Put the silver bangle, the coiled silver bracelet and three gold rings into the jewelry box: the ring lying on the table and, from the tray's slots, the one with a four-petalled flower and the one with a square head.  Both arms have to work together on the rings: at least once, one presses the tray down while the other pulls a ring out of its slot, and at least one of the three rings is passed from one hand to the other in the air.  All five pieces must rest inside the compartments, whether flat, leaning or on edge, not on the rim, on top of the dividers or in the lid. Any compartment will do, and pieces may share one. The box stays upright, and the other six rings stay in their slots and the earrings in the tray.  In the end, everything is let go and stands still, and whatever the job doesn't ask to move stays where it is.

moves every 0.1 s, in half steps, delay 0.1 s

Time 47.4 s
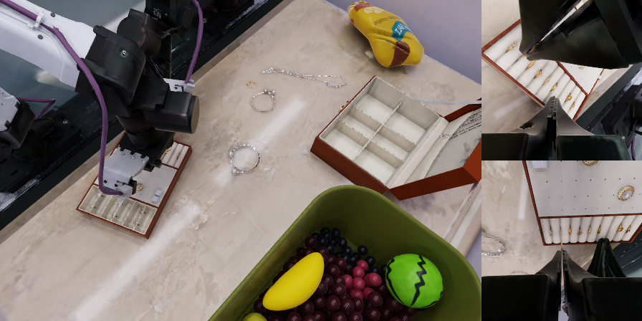C563 R464642327498600500406499535001 L450648337494555417420447471000

R504504499 L497464487490502504500
R504504499 L497466487490500504500
R504504499 L495466485490500504500
R503502500 L494470484490500506500
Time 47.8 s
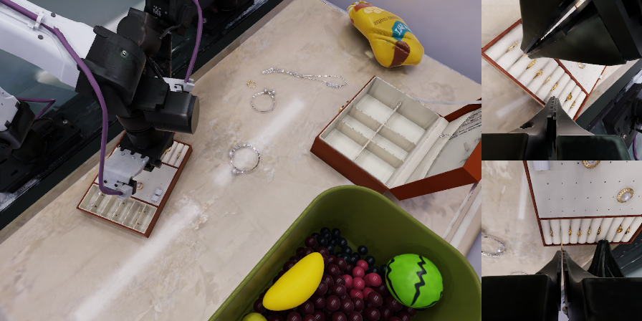C563 R463643327498600499406499535001 L450648338494556417419449471000

L494470481490500506500
L494472481490498506500
L494472481490498506500
L494472481488498505500
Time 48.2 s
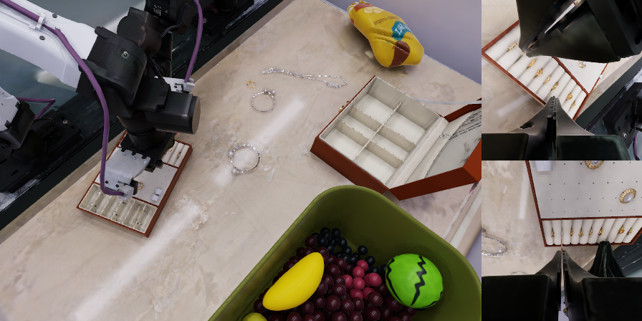C563 R464643327499600499406499535001 L451648338494556418419449471000

L494472481490498506500
L493472482490498506500
L494474484490500506500
L494474484490498506500
L494474484490498506500
L494476484491498505500
L495478485491498505500
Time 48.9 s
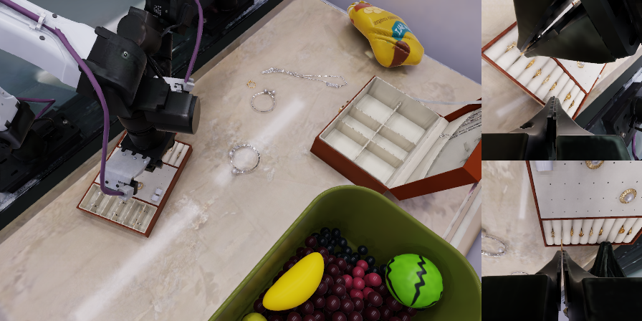C563 R464643327499600499406499535001 L450647338493556417419448472000

L495484488493498504500
L498492494
hold
hold
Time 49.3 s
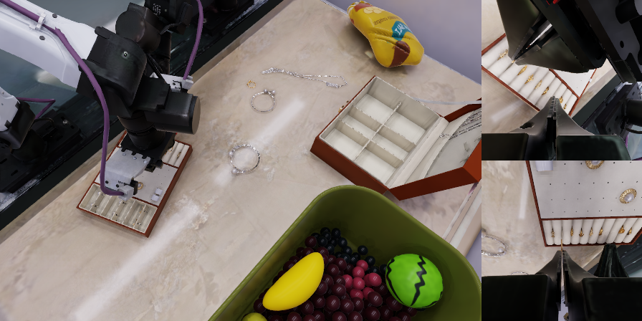C563 R464643327499600499406499535001 L449645336493552415420446474000

L503504503
L503504503
L503504503
L503504503
L503504503
L503504503
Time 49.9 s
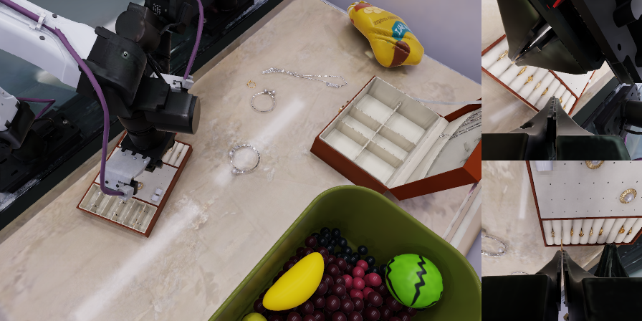C563 R464643327499600499406499535001 L449644336493552415421445473000

L500504503
L500504503
R501494502502490493500 L503492503498510491500
R503486500503482485500 L504478505493520485500
R513482500505470475500 L530470514487532479500
R521480500505462469500 L557470523485540473500
R517488501506466474500 L558486527489536475500
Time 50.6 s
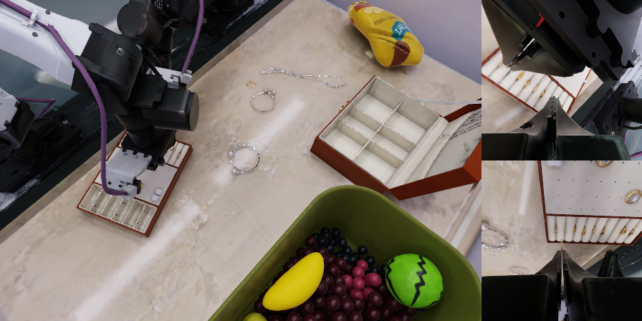C563 R466641327505600499404505528001 L452640335490548413417448480000

R521496500506466476500 L559496531488538474500
R524498500507466475500 L552502532488544474500
R524498500507466475500 L550506536489544475500
R528498499506464471500 L563500527486546475534
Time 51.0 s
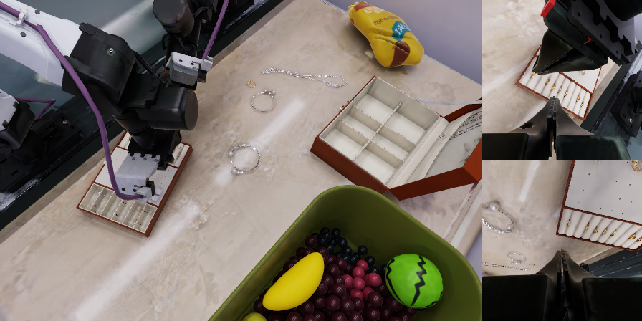C563 R470639327516599503402515514001 L465638338485545412410456493000

R533496501505462469500 L560494520483550475534
R530496501505464472500 L544496517485548476528
R538494501507460468500 L543500513485552473500
R543494500507456465500 L536500508484558472500
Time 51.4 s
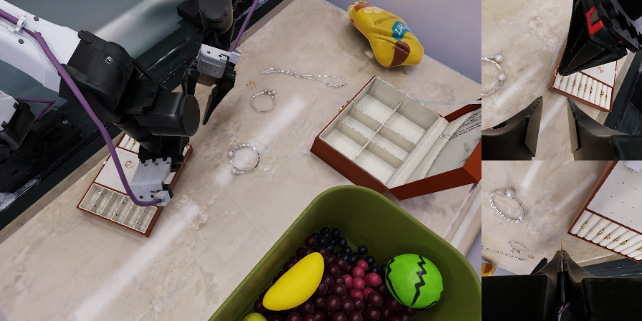C563 R474639327526596507403526500001 L478636339478541412406465507034

R545496500507452462500 L546498498481562469500
R548498501507450459500 L552496484480564467500
R547498502506448458500 L547502475481566466500
R547494502507448457500 L540514479487566469500
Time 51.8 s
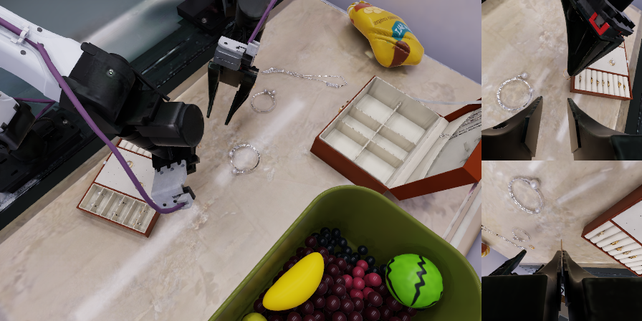C563 R480638326538591515410540484001 L490632336466536413406481529034

R537494503507458465500 L518524493493554477500
R538492504505458464500 L508526501497548484500
R542488503506456461500 L502528506498544486500
R538486501504464465500 L500526506502536493500
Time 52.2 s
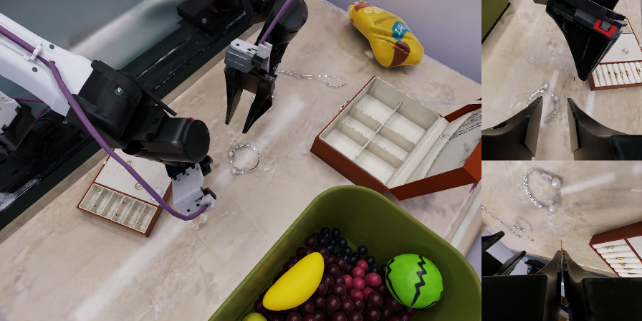C563 R484638327545586525419551470001 L498630332455535418412497547034

R544482499506462461500 L495528510503526497500
R548474498505460456500 L485530516505520503500
R547472496504464459500 L479530515508516506500
R546472495503466461500 L481530514508514506500
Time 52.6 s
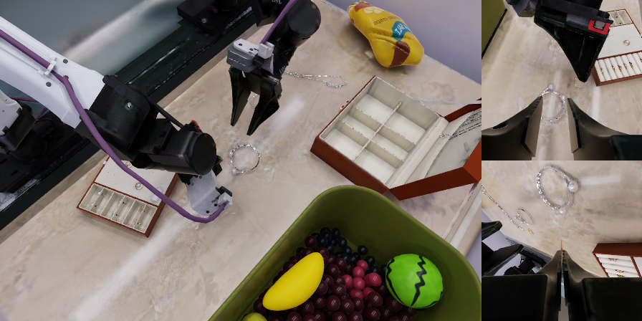C563 R487639327549580534430560460001 L500630331450535421416503554034

R540474497503468463500 L483530514509512508500
R540474497503468463500 L486526512508510506500
R537476497504470465500 L491514508504508505500
R536476495504470465500 L497502503
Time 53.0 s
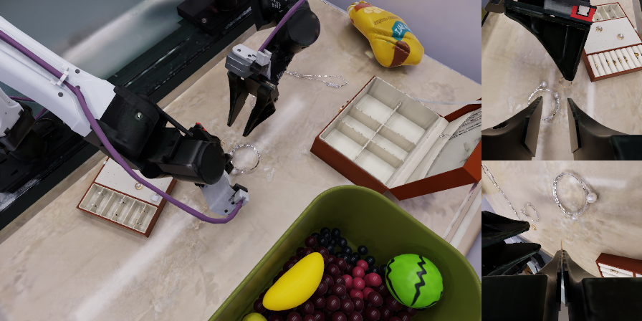C563 R491638327552575541442566453001 L498634332446537424418499558034

R536476495504470465500 L502496499
R532476494505476469500 L503494497
R524476495503482473500 L503498497
R517478496503488479500 L502500499
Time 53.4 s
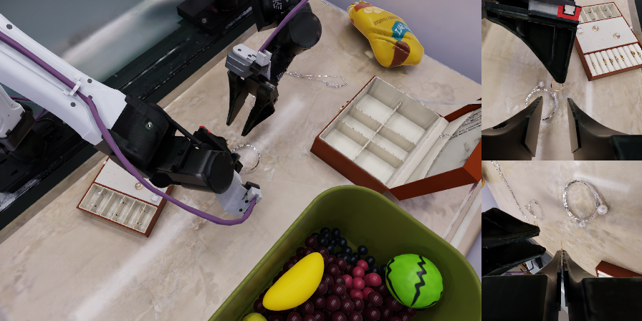C563 R494638327553570548452571449001 L498634333444536425420498559034

R517478496503490482500
R517480496503492482500
R516480494503492482500
R515484495503494485500
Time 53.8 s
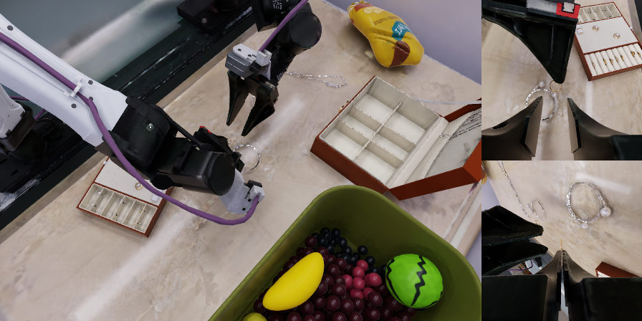C563 R494637327554568549455573448001 L498634333444536425420498559034

R510488496502496490500
R506494500500498494500
hold
hold
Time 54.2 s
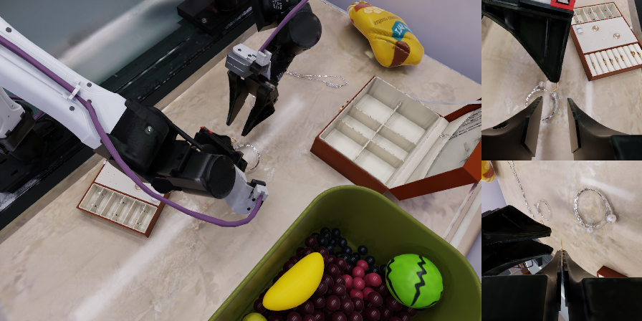C563 R496635326557564551461576448001 L498634333444536425420498559034

hold
R496504501
R496504501
R496504501
R497504500
R497504500
R497504500
R497504500
R497502500 L501504492
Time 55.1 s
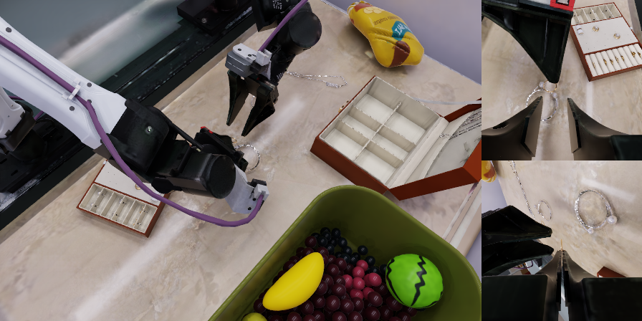C563 R496635326557564551462576448001 L498633332444536425420499559034

R497502500 L500508482
R497502500 L499508480
R497504500 L497504481
L493498485
R497502500 L491494487
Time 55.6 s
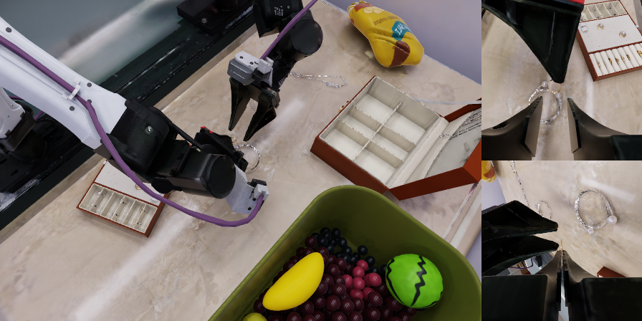C563 R496635326557564551462576448001 L499636331445537425419499559034

R497502500 L488496486
L488498486
R497502500 L487498485
L487498485
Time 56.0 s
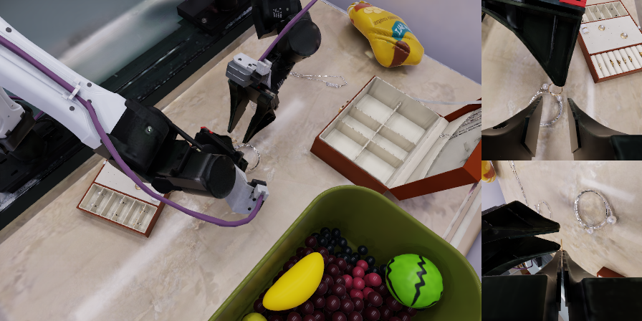C563 R496635326557564551461576448001 L498636330445536425419499559034

L486498483
L486498483
L487498485
L487498485
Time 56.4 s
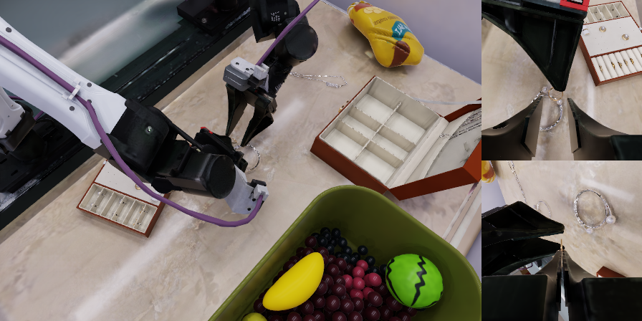C563 R496635326557564551461576448001 L497637328445536425419499559034

L490496488
L492496491
L493496492
L492494494
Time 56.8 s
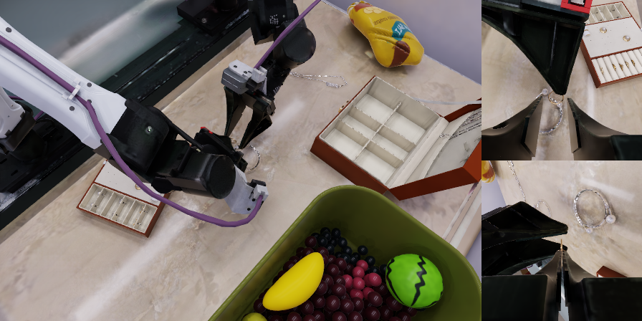C563 R496635326557565551461576448001 L496637327445536425419499559034

L493494495
L493494495
L493496495
L496496495
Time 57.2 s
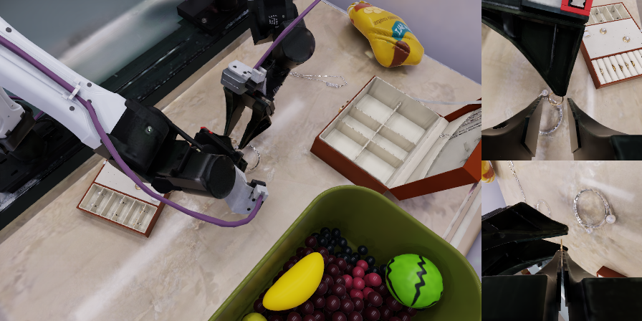C563 R496635326557565551461576448001 L496637327445536425419499559034

hold
hold
hold
hold
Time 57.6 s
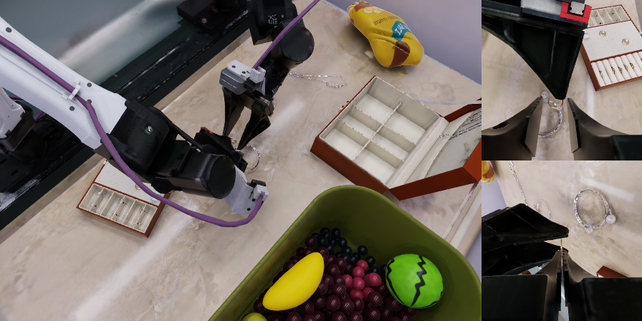C563 R496635326557565551461576448001 L496636326445536425419499559034

L500504503
L500506503
L500506503
L500506503
L500506503
L500506503
L498506504
L498504504
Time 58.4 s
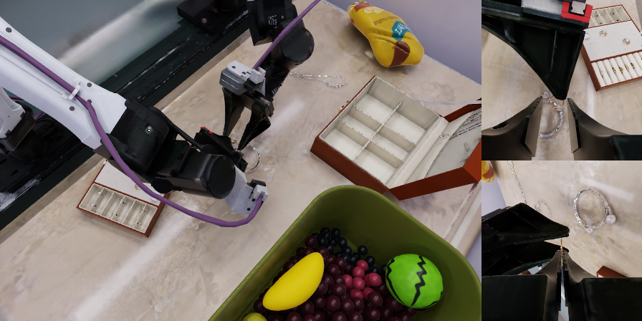C563 R496635326557565551461576448001 L496636326445536425419499559034

L498504504
L498504504
L498504504
L498504504
L498504504
L498504504
L498504504
L498504504
L500502503
hold
